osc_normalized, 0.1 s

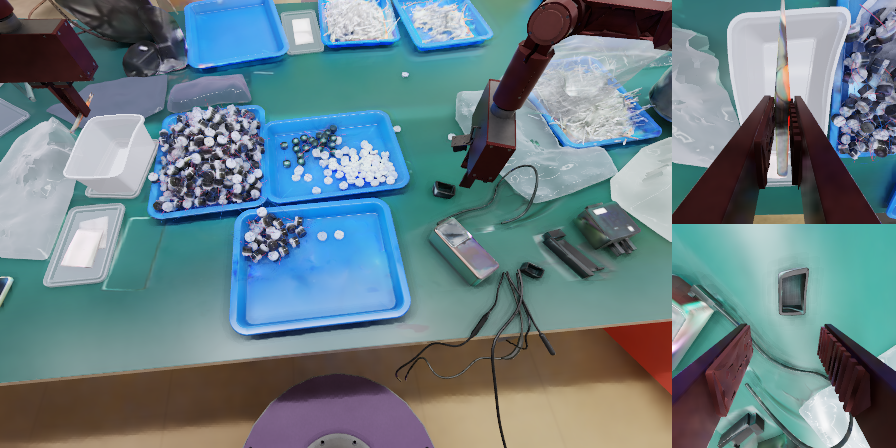R 605 -267 91, 0 1 -100, 97 -26 0, 43. L 705 515 176, 0 1 -100, 3 -100 -1, 8. Base. Head 0 60. Camera 185 0 610, 50 0 -87, 0 -100 -1

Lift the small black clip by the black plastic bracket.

[0.017, 0.011, -0.019, -0.002, 0.001, -0.006, 0.09, 0.004, -0.020, -0.017, 0.002, -0.010, -0.017, 1.00, 0.000, 0.000, 0.000, 0.000, 0.000]
